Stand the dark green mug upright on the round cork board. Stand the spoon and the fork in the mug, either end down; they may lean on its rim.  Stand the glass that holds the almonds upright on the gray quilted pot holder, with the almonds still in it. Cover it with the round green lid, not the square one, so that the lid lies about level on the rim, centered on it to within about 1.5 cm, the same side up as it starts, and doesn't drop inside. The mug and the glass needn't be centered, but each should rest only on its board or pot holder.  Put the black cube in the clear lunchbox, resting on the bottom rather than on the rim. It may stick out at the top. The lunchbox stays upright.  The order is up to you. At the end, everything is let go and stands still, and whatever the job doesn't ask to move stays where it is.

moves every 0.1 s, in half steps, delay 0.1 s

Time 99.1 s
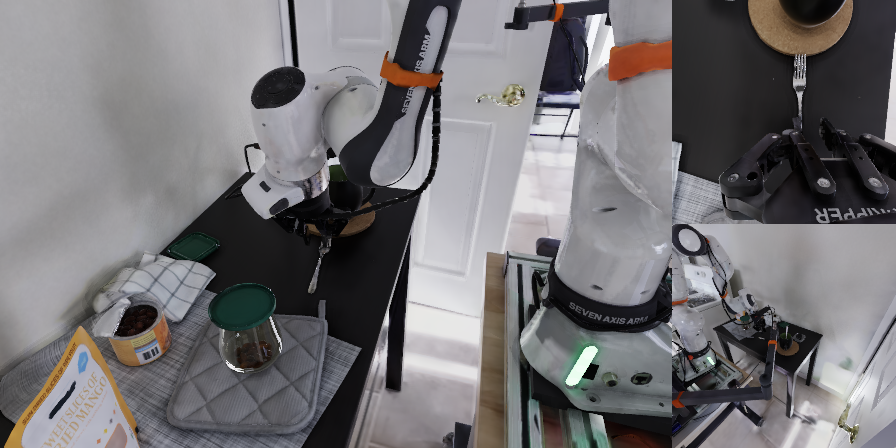C533 R484619416506592539599501484026e546468367

R496508501
hold
hold
R502496501
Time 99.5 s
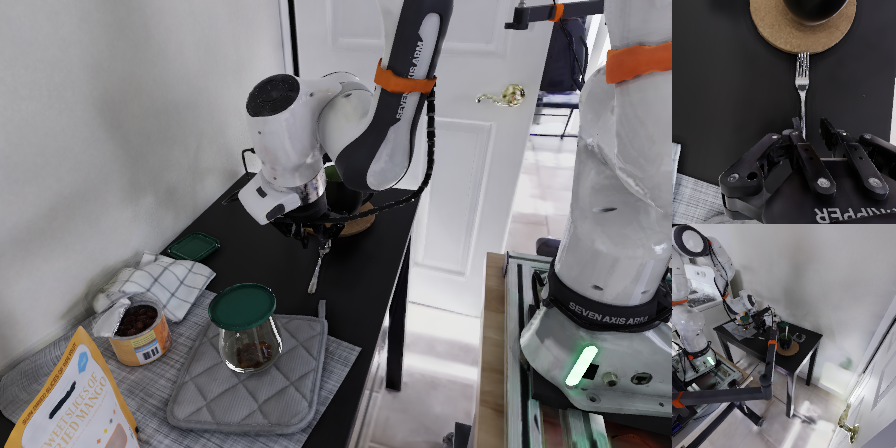C533 R483620416507592540599500483026e544469368

R503496499
R503496499
R503496499
R503496499
R503496499
R503496499
R503496499
R503506499
R503516499
R503540499
R503562497
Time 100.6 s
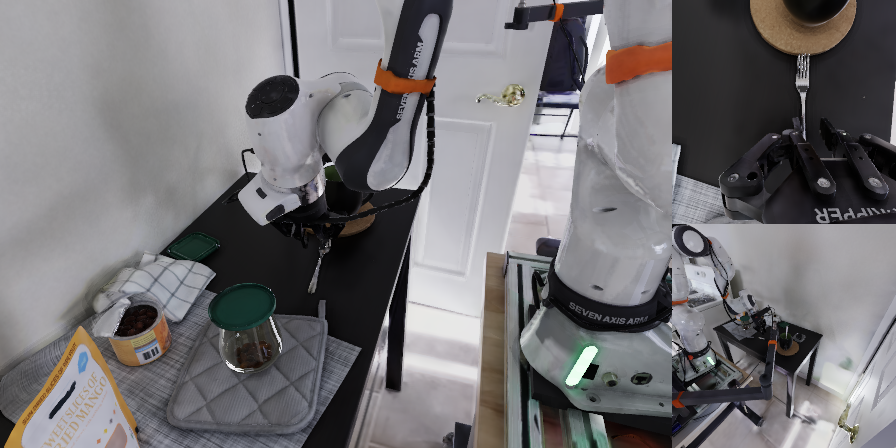C533 R483621416507591541599500484026e543470368

R501576496
R496582499
R491570503
R490558505
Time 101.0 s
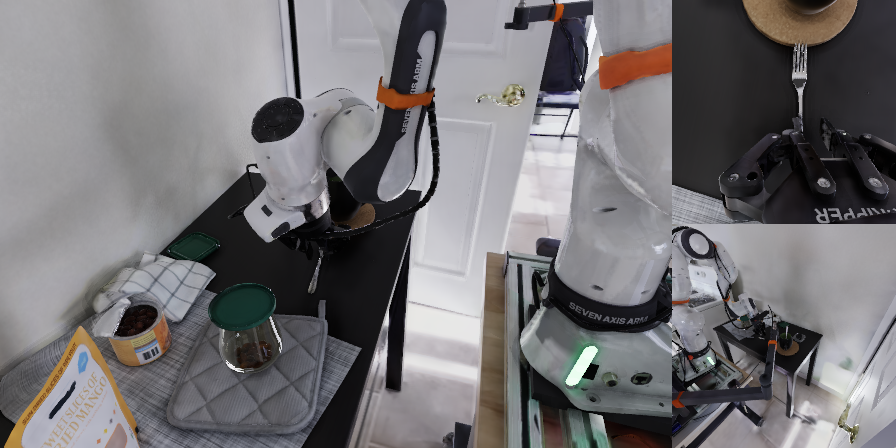C533 R485628415508591541599499483026e538472369

R487542507
R488528505
R489520503
R491516501
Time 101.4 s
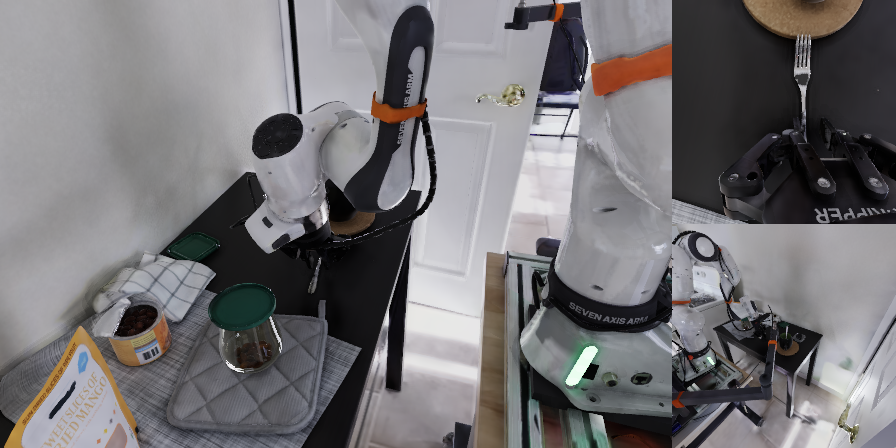C533 R484632416508591541599499483026e534475370

R491514501
R493514502
R495514503
R497512501
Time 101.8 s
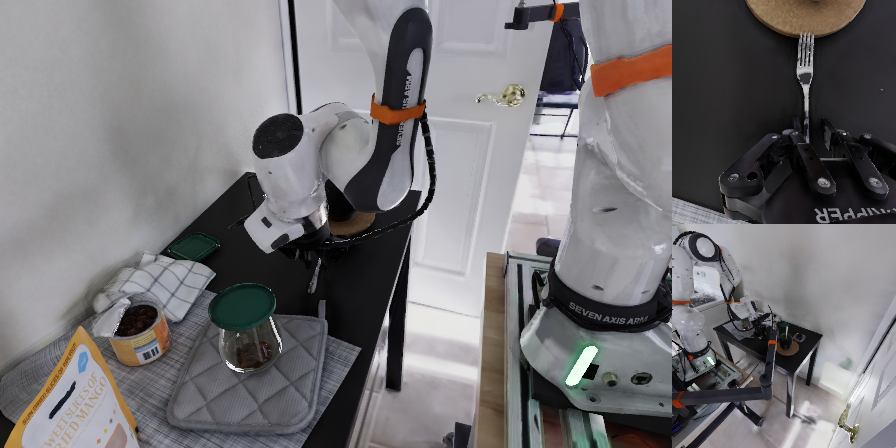C533 R484633416507591540599500483026e533476370

R497508501
hold
hold
hold
